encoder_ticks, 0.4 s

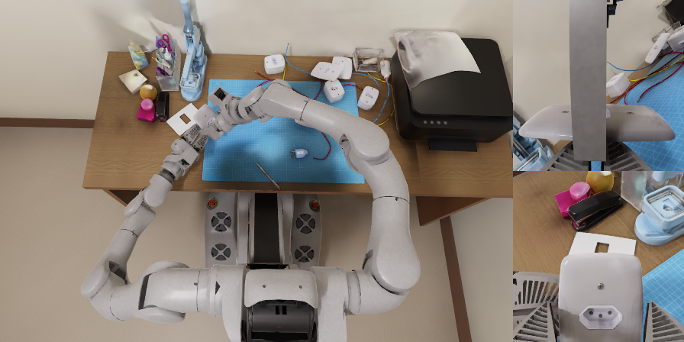R joints 0 -10 -94 -71 96 -48 -6, 579 205 113, 25 52 -82, 83 -55 -9, 94. L joints 98 50 16 -90 -7 -26 -2, 588 221 86, 87 -49 -10, -45 -68 -57, 12. Camera -15 55 1252, 34 -1 -94, 1 -100 2
2046,1934,983,1235,3144,1496,1979,94,3163,2621,2227,1026,1968,1754,2027,12

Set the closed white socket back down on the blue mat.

2048,1938,983,1240,3145,1491,1978,76,3163,2621,2227,1026,1968,1754,2027,0
